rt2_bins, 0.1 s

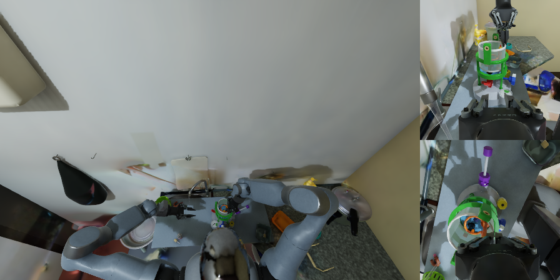R 337 -90 254, -8 25 -96, -95 -33 0, 4. L 360 127 221, 5 -87 -50, -100 -5 0, 33. Camera -41 38 1313, 70 -3 -72, -5 -100 -1

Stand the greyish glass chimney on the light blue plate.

0 128 128 126 128 128 128 255 128 128 128 128 128 128 170
